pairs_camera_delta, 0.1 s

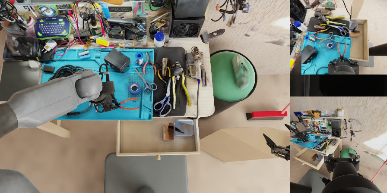R 464 120 866, -32 -56 77, 92 -38 10, 89. L -122 39 1041, 26 25 93, 12 95 -29, 19. Camera 1074, 0 -28 -96

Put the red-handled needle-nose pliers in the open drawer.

L: position x=+20 y=+22 z=-46 rotation rx=+0.5 ry=+2.2 rz=+7.7 grip=-19
